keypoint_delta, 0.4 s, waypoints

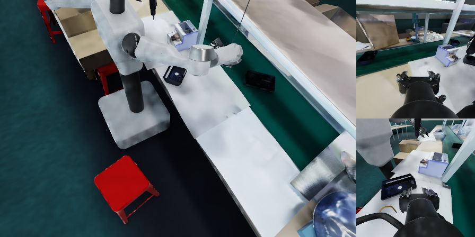R 176 1000 968, -55 69 46, 64 1 76, 43. L -213 935 1484, 81 58 8, 11 -1 -99, 88. Camera 1102, 5 88 47, 100 -6 0

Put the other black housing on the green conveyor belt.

R477498527491500476484500492
